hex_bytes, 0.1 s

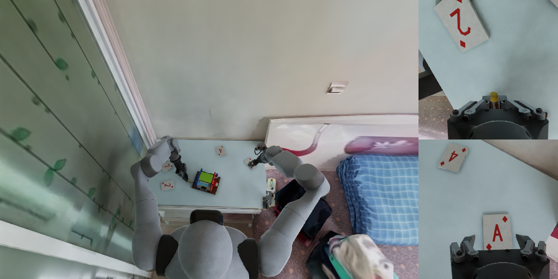R 271 1346 728, -23 91 33, 82 0 57, 75. L -170 1365 607, 34 84 -43, 30 34 89, 13. Camera 1396, -1 83 56, 100 2 0

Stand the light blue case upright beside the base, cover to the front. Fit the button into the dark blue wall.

7F380881C80080080026A800800800800800800FF4
